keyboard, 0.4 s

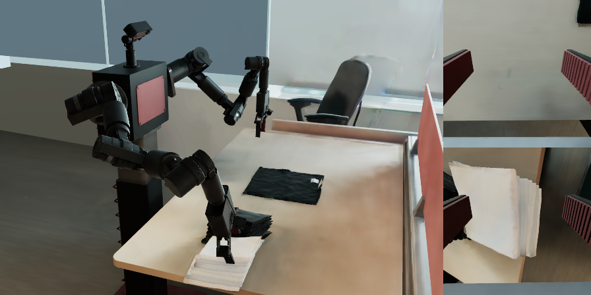R 34 706 1120, 21 89 42, -19 45 -87, 86. L 193 737 2206, -4 100 -1, -33 -2 -95, 86. Camera 868, 0 34 94, 100 0 0

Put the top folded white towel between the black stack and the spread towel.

R> a6 f6 w7 x22
